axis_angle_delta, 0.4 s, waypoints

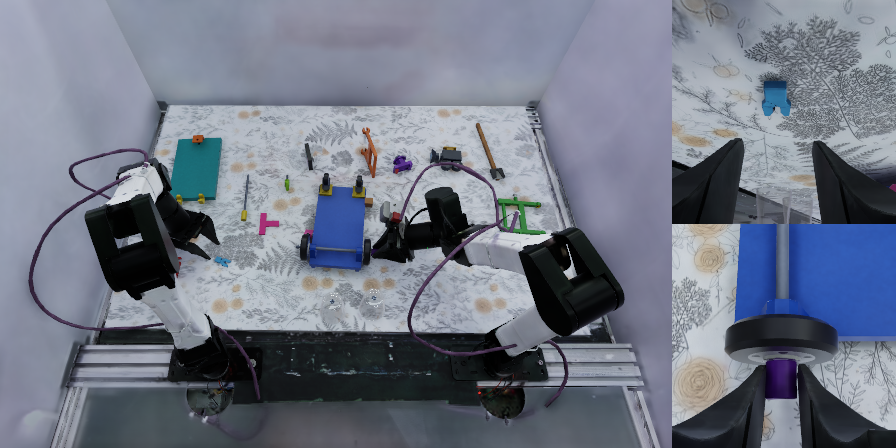R 243 -52 67, 8 91 -40, 100 -9 -2, 17. L 259 349 52, -8 -18 -98, 92 -40 0, 38. Camera -194 36 937, 50 1 -86, 0 -100 -1

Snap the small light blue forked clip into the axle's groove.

right position: 0.0 0.0 0.0; gripper: 0.0
left position: -0.5 -0.3 -3.1; rotation: -0.45 0.18 0.87 1.4; gripper: 3.8
